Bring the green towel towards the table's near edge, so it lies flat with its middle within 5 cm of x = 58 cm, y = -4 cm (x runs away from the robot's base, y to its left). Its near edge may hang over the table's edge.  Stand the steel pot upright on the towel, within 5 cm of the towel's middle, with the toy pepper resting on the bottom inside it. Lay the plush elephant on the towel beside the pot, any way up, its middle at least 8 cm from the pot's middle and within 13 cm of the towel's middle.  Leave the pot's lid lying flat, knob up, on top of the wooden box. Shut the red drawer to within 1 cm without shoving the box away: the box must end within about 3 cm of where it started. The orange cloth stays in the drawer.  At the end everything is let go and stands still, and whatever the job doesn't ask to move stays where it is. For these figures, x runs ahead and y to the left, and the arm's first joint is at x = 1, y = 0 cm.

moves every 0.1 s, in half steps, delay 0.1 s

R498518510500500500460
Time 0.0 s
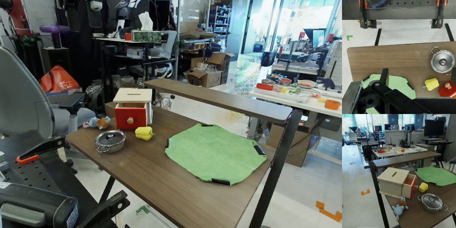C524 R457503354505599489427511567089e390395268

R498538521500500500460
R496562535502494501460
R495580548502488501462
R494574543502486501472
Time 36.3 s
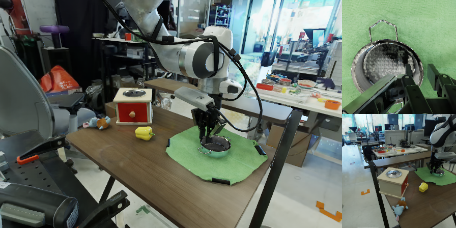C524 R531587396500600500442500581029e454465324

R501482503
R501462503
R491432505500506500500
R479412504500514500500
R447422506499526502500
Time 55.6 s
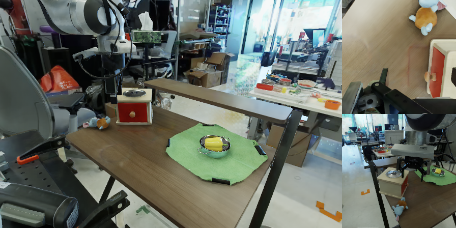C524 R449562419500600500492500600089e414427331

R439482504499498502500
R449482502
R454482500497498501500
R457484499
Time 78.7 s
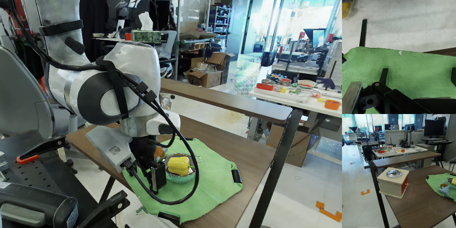C524 R483595347500600502432499573089e448430311

R500410496
R503378499
R500358500
R493348497
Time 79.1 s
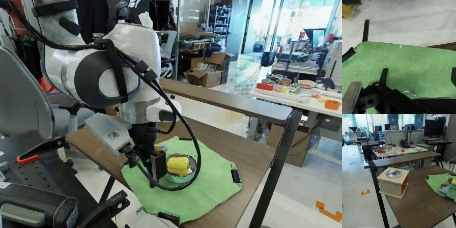C524 R484585347501600501432500573089e443423307

R487344490
R483358484
R481374479
R482398481
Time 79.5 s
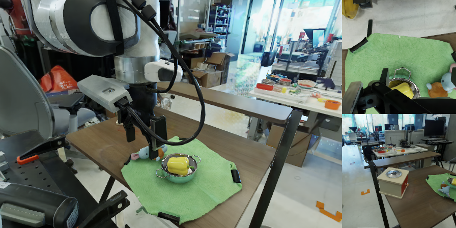C524 R483565347501600500432501573089e432410298

R483418484
R488446488
R492468494
R496482498
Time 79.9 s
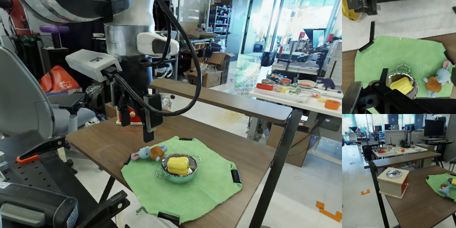C524 R481555345502600500433501574089e424404292

R500488500
R501490503
R503488503
R505488504
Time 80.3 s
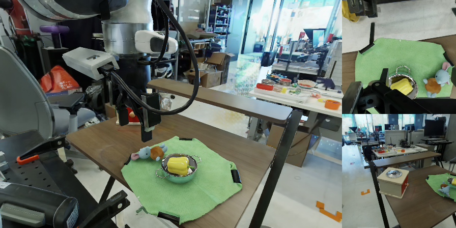C524 R480554344501600500433501574089e423403291

R507490505
R506492507
R504498506
R503502503
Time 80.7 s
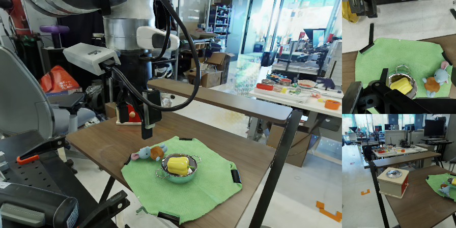C524 R480553344500600500433500574089e423403290

R501504503
R502504501
R502504501
R502504501
R502504501
R502504501
R502504501
R502504501
R500504500
R500504500
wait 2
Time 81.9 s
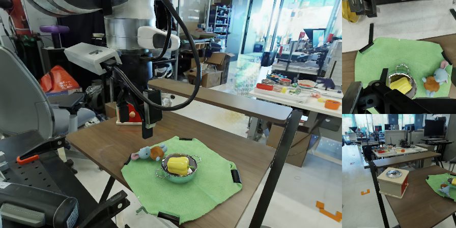C524 R480553345499600500433500574089e423403290

hold
hold
hold
hold
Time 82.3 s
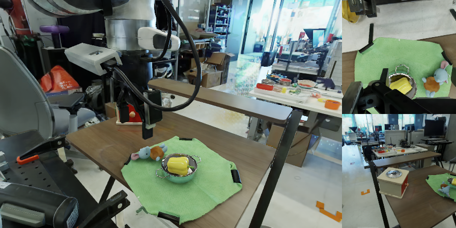C524 R481553345499600500433500574089e423403291

hold
hold
hold
hold
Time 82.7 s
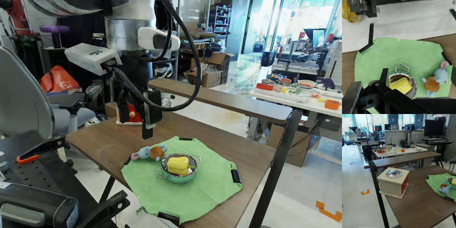C524 R481553345499600500433500574089e423403291

hold
hold
hold
hold
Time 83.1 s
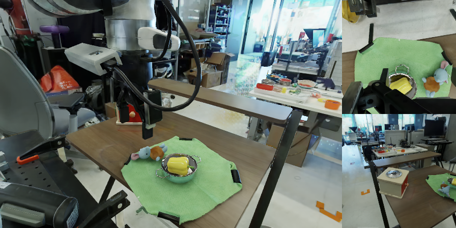C524 R481553345499600500433500574089e423403291

done
